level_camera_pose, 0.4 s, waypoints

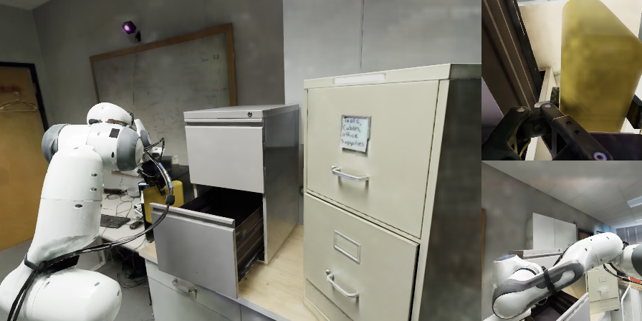R -398 411 1154, 18 97 16, -75 3 66, 61. Camera 738, -1 24 97, 100 5 0
R401603539518597516425503566061

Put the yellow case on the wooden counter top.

R404638553521596519432500573021
